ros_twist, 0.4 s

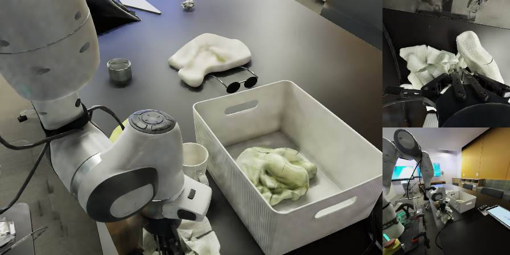R 444 94 17, 1 1 -100, -12 99 0, 14. Camera 329 -349 695, 28 74 -61, 93 -36 0

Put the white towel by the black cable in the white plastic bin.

twist: {linear: {x: 0.000, y: 0.004, z: 0.102}, angular: {x: 0.00, y: 0.00, z: 0.00}}
gripper: {position: 0.000}
